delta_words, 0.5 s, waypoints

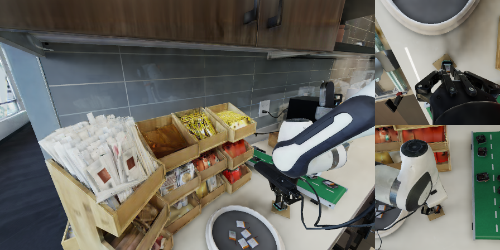R 349 497 467, 0 100 0, -30 0 95, 21. Camera 528, -1 32 95, 100 4 0

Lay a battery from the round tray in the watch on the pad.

R away 1 tipaway 0 open 26
